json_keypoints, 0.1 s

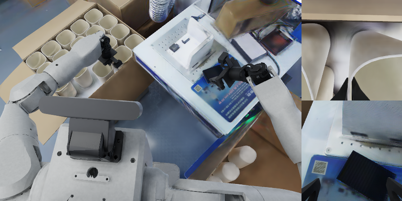R 539 -344 91, 40 57 -72, 84 -55 4, 89. L 666 226 -108, -5 4 -100, -81 58 6, 4. Camera 34 -129 950, 37 8 -93, 10 -99 -4
{"right": {"points": [490.9, -412.0, 177.7, 493.3, -314.1, 89.5, 584.6, -373.5, 93.4]}, "left": {"points": [671.8, 221.3, 12.0, 656.5, 232.5, -107.1, 676.0, 218.6, -108.5]}}

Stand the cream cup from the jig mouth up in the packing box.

{"right": {"points": [490.9, -412.1, 177.5, 493.0, -313.9, 89.4, 585.0, -373.8, 93.2]}, "left": {"points": [670.5, 217.6, 5.0, 644.4, 235.4, -113.1, 681.8, 208.3, -116.4]}}
